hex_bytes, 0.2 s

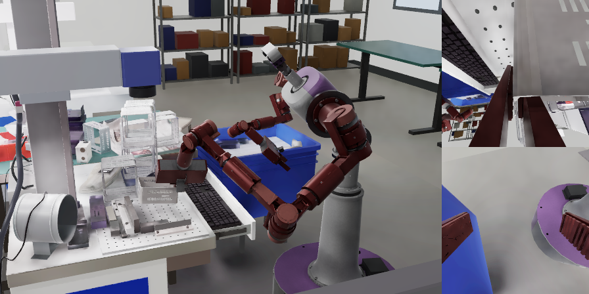R 322 924 2282, 73 69 4, 2 4 -100, 92. L -157 731 1579, -22 79 57, -97 -10 -23, 3. Base. Camera 841, 0 34 94, 100 0 0

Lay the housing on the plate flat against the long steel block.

8008008008008008000008B88168E881C6C867EFFF800800800
